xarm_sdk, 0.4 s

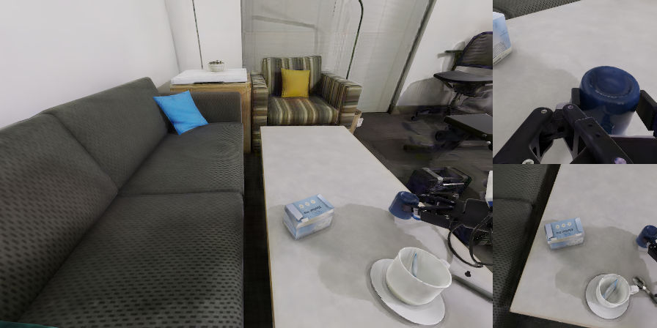R 633 -90 77, 79 50 -35, 54 -84 1, 59. Camera 282 464 511, 83 -13 -55, -17 -99 -2
arm.set_servo_cartesian([632.6, -89.8, 77.0, 177.6, -69.6, 34.7])
arm.set_gripper_position(564)

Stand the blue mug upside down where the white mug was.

arm.set_servo_cartesian([630.6, -81.3, 54.0, 179.6, -69.7, 33.1])
arm.set_gripper_position(181)
